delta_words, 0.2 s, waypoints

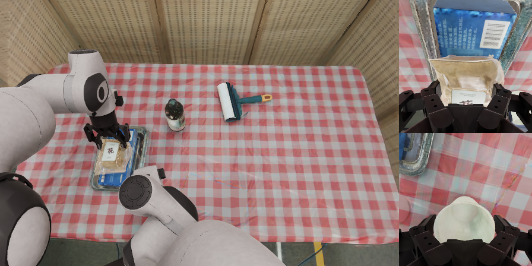R -126 806 60, 0 100 0, 97 0 24, 85. L -297 771 244, 0 86 -51, 100 0 0, 68. Camera 863, 0 93 36, 100 0 0

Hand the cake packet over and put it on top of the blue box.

R down 5 tipaway 0 open 1 L right 1 down 9 near 4 tipaway 0 close 1
